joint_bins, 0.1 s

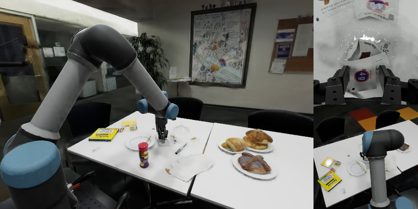R joints -191 -52 101 -139 -90 21, 632 18 34, 0 1 -100, -53 -85 0, 40. Camera -94 -457 527, 78 55 -29, 56 -83 -3

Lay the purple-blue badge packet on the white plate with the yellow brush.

128 128 128 128 128 128 122
